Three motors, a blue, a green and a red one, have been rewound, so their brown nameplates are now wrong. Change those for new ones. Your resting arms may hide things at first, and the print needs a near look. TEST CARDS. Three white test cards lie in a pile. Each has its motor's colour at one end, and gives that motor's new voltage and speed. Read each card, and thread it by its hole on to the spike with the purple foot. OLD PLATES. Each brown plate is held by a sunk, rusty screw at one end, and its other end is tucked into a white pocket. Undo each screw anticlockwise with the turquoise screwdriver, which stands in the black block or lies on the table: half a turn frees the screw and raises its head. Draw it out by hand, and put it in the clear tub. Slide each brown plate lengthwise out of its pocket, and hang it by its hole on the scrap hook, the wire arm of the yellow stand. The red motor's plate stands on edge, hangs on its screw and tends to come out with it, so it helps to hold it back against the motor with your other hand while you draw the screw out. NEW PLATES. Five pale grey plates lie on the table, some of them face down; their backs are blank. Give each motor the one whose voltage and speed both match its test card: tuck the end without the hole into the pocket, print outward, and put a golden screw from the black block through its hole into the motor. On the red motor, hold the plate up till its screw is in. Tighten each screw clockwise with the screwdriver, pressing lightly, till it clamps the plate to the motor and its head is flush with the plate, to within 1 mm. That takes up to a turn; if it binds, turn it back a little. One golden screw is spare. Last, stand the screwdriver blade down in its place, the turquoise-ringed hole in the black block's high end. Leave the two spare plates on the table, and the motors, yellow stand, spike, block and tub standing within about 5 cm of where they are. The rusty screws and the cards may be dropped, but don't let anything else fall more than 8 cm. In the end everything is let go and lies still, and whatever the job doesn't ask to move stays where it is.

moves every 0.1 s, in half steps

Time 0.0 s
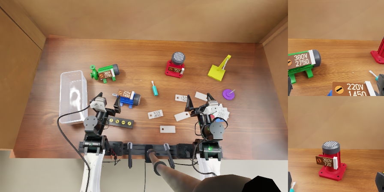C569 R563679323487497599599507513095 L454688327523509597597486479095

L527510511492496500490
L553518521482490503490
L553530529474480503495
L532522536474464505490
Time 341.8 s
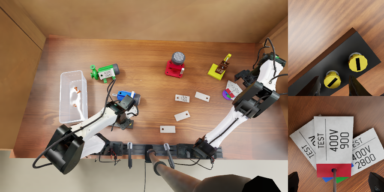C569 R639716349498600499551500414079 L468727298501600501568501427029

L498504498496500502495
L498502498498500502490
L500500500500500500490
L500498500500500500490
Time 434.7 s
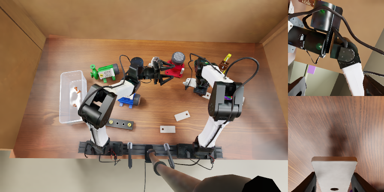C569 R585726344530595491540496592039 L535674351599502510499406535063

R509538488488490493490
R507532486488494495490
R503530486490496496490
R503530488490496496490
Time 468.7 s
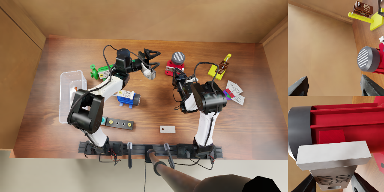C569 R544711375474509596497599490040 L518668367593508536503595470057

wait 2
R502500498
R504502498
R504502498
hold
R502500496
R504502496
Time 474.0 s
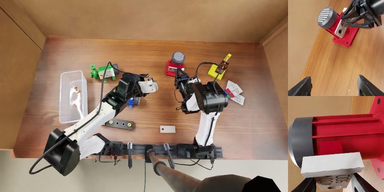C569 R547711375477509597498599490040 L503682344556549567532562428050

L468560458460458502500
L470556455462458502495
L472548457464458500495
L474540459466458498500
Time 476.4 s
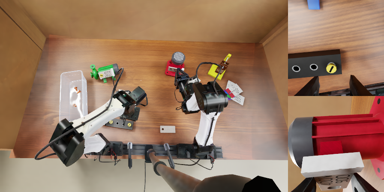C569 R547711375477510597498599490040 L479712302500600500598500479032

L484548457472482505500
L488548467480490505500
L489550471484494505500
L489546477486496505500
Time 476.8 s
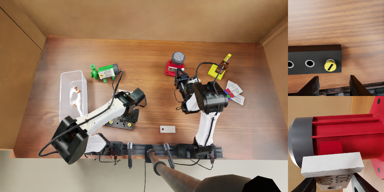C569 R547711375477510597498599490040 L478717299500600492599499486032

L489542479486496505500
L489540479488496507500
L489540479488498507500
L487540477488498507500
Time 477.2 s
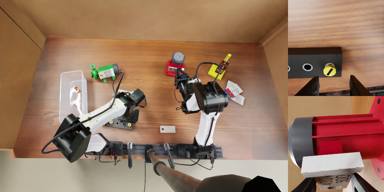C569 R547711375477510597498599490040 L478720299500600491599499488032

L487536477488498505500
L487530477488498505500
L489524481490500504500
L489524481490500504500
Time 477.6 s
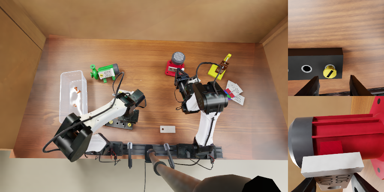C569 R547711375477510597498599490040 L478721299500600490599498488032

L489524481490500504500
L489524481490500504500
L491518484492500504500
L496510492
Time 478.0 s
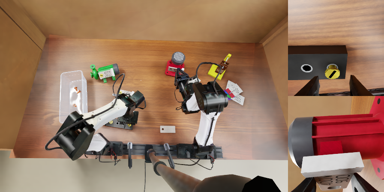C569 R547711375477510597498599490040 L477723296499599487599500488032

L498504496
hold
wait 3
L500506498
L500512496500504500500
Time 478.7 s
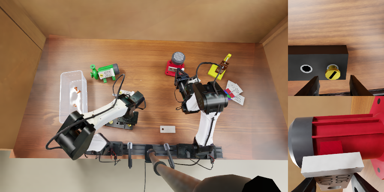C569 R547711375477510597498599490040 L476724296499599486599500488032

L500514496
L500514494
L502514494498506500500
L502512492498508502500
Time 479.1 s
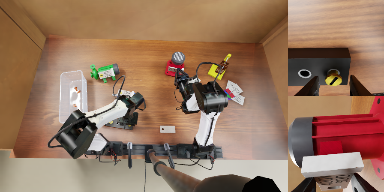C569 R547711375477510597498599490040 L476727296498599486599500488032

L502508494498506500500
L502504496500506500500
L502500498500506500500
L502500498500506500500
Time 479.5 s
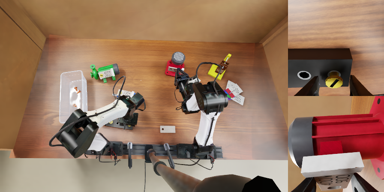C569 R547711375477510597498599490040 L476727295498599485599500488032

L504500498502506500495
L504500498502506500495
L502500498500506500490
L502498500500504500490
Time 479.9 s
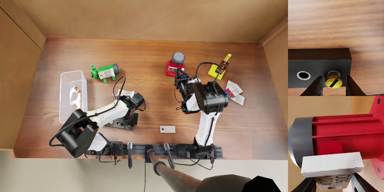C569 R547711375477510597498599490040 L476727295498599485599500487022

L502498500500504500490
L500500500500502500490
L500498500500500500495
L500498500500500500495
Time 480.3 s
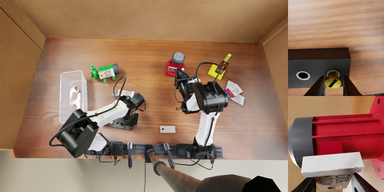C569 R547711375477510597498599490040 L476727295498599485599500486019

L500498500500500500495
L502500502502500500505
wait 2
L502496502
L506494504
L506490506
L508486508
L508478508
L506472508
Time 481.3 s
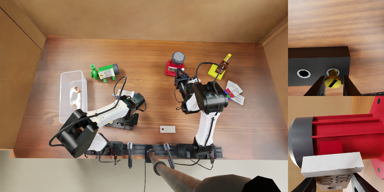C569 R547711375477510597498599490040 L476726295497599485599501485019

L506468508
L506466508
L506452510504498496500
L509438512506496494500
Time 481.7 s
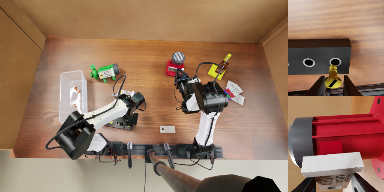C569 R547711375477510597498599490040 L475722294495599483599502485019

L532444538515490485500
L555458563525486477500
L555470565525484477500
L557474567525480475500
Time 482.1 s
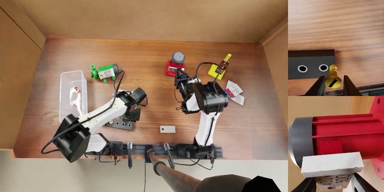C569 R547711375477510597498599490040 L482717301505600494599495488019

L559474569525478475500
L555474563523480477500
L555474565521480477500
L558476571523478477500
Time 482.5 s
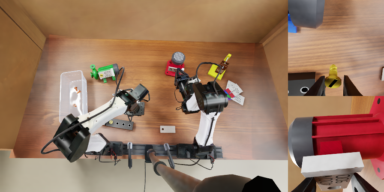C569 R547711375477510597498599490040 L490715311517598508598483495019

L553478565521480479500
L553476565521480479500
L557476567523480477500
L551476566521480479500
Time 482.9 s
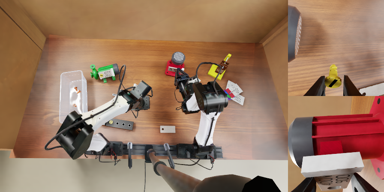C569 R547711375477510597498599490040 L500713321529593521596471500019

L549476566521480481500
L554474571523478479500
L549474568523480481500
L547476568523478479500
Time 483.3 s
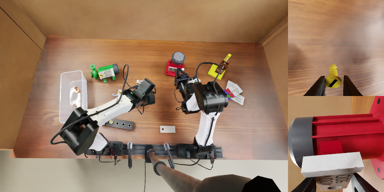C569 R547711375477510597498599490040 L508712330537586535591459503019

L552476574527476475500
L537482556519480481500
L528492549519478483500
L533494554525476479500
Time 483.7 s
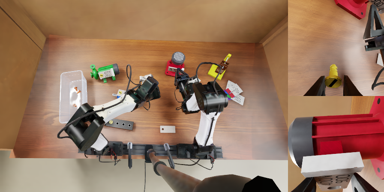C569 R547711375477510597498599490040 L517707341546573551584446502019

L531504555527474475500
L520522545523472477500
L514526543521470479500
L514524541523470477500
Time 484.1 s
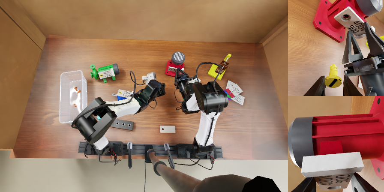C569 R547711375477510597498599490040 L525707349551553568572431499019

L512524543523470477500
L510526542523470477500
L510528542523470477500
L510526542523470477500
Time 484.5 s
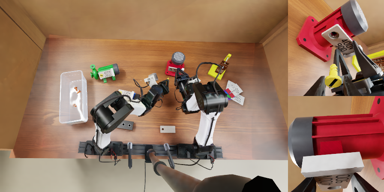C569 R547711375477510597498599490040 L530709356550531581559420494019

L512526543523470477500
L516514549525470475500
L512500541519476481500
L506496538511482485500
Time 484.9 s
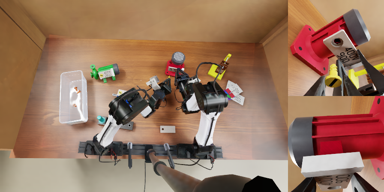C569 R547711375477510597498599490040 L533713362543516589552415491019

L504490538509486488500
L508488540511488487500
L504492534508488490500
L499494530506492494500
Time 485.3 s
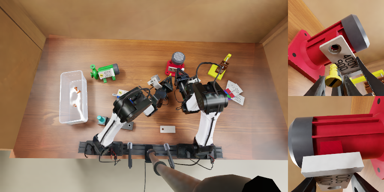C569 R547711375477510597498599490040 L535713365540511591548413489019

L499492530504494496500
L501490530504494496500
L500492534504496496500
L496496532
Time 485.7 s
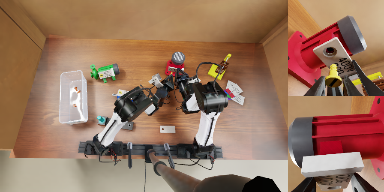C569 R547711375477510597498599490040 L537711367540508591547412488019

L493500528
L491500524
L493500520
L493500520
L493500520
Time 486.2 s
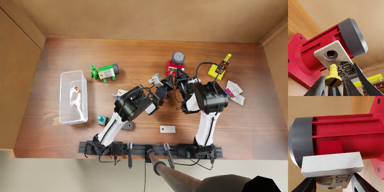C569 R547711375477510597498599490040 L537711368539508592546412488019

L493500520
L493500514
L496500508
hold
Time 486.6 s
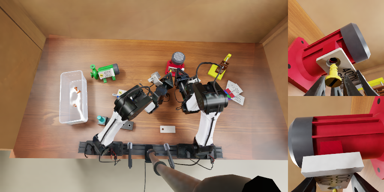C569 R547711375477510597498599490040 L536711370538508592546412488019

hold
hold
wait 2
L500500504498498502500
L500500506496496502500
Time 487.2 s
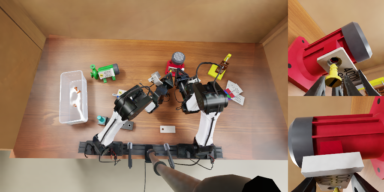C569 R547711375477510597498599490040 L536712371538510592547413489019

L500496510496494502500
L498488510496494500500
L500486510498494498500
L498484508500494498500
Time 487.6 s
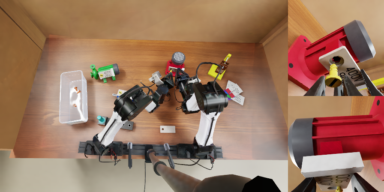C569 R548711375478510597498599490040 L537713371538512592549413491019

L498486508500494496500
L496486508500496496500
L496486508
L498486508
L496488508
L496486508
L498486508
L496488508
L496486508
L496486508
L496488508
L498488508
L498488508
L498488508
L498488508
L498488508
L498488508
L498488508
L498488508
L498488508
L498488508
L498488508
L498488508
L498488508
L498488508
L498488508
L498488508
L498488508
L498488508
L498488508
L498488508
L498488508
L498488508
L498488508
L498488508
L498488508
L498488508
L498488508
L498488508
L498488508
L496488508
L498488508
L498488508498496496500
L498488508
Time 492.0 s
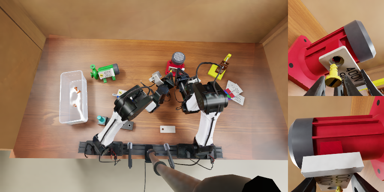C569 R548711375478510597498599490040 L537713371537512592549413491019

L498486508
L498486508
L498486508
L498486508
L498486508
L498486508
L498486508
L498486508
L498486508
L498486508
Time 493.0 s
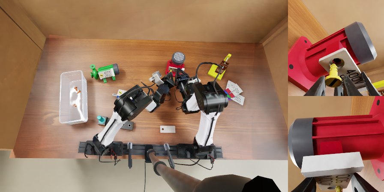C569 R548711375477510597498599490040 L537713372536512592549413493019

L496490504
L496490502
L496490502
L498490502
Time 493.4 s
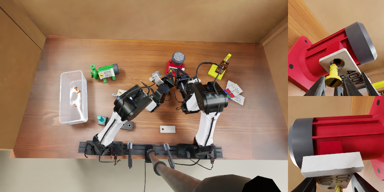C569 R548711375477510597498599490040 L537712372536513592549413493019

L498490502
L498492502
L498492502
L498492502
L498492502
L498492500
L498492500
L498492500
L498494500
L498494500
L498494500
L498494500
L498494500
L498496500
hold
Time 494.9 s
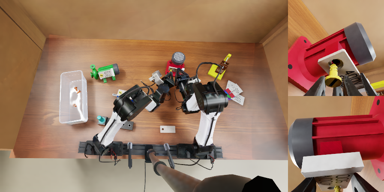C569 R548711375477510597497599490040 L537712372536513592548413493019

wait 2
L498496500
L498494502
L500496502
L504506496
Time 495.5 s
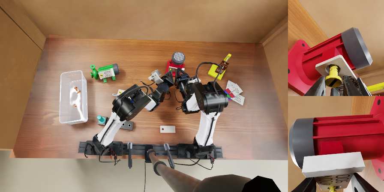C569 R548711375477509597497599490040 L536710373536512593548412493019

L506508496
L506508496
L506508496
L506508496
L504506496
L504506496
L504506496
L504506496
L504506496
L504506496
L502506498
L500506498
L500506500
L500506500
L500506500
L500506500
L500504500
L500504500
L500504500
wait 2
L502504498504500500500
L504504496506500498500
L504506494510502498500
L504506494510502498500
L506506494506502498500
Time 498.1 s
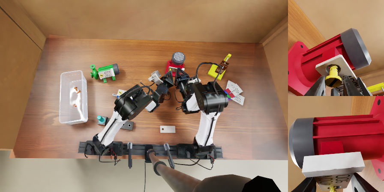C569 R548711375477509597498599490040 L536711373535507593546412489019

L506504494
L506502494
L506502494
L506502494
